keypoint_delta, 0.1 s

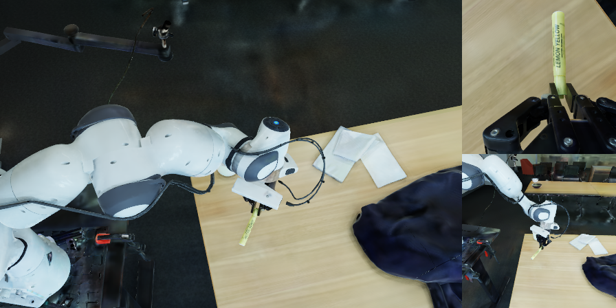R 78 1251 547, -10 96 -27, -90 2 43, 18. Camera 1356, 0 86 51, 100 0 0

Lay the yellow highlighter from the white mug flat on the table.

R512544505479493487509491470
